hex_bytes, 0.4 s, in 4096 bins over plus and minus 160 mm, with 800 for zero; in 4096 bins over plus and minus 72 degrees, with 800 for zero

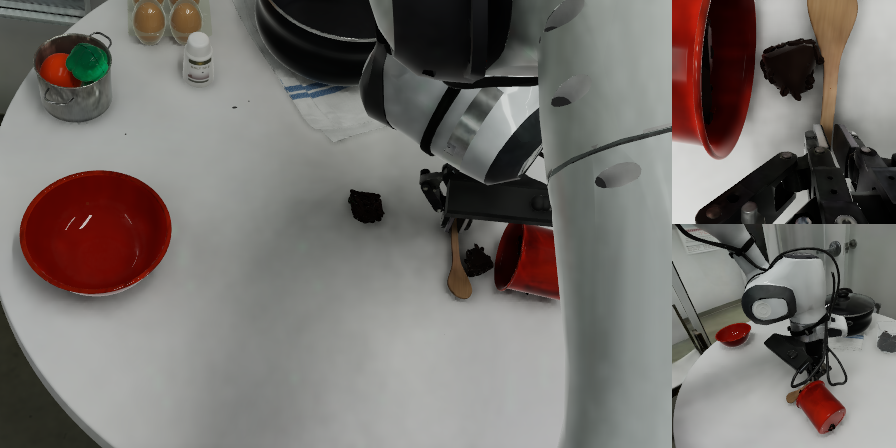R 278 845 612, 0 100 1, -100 0 3, 9. Camera 862, 12 81 57, 99 -15 0

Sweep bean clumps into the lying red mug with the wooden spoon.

7B97468017FE8038DBFF9
